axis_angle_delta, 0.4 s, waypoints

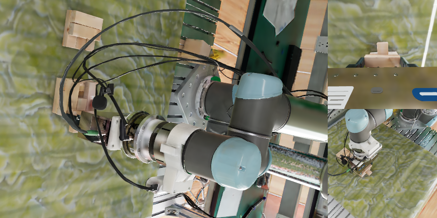R 545 60 61, 0 0 -100, 100 -5 0, 74. Camera 1069 -63 640, -80 10 -59, -59 -17 79

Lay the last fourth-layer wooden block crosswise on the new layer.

position: 0.0 -2.4 3.9; rotation: -0.01 0.16 0.99 1.9; gripper: 6.2
